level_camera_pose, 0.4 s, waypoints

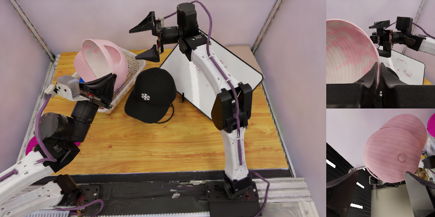R -94 471 512, -100 5 -9, 7 95 -30, 85. L -155 449 356, 38 -35 86, 86 -20 -47, 3. Camera 847, -1 87 49, 100 1 0
R476618378400505491507595470085 L461612339538465586586480453003

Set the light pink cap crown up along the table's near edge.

R476618378401505491507595470085 L459606334537452579585483450000
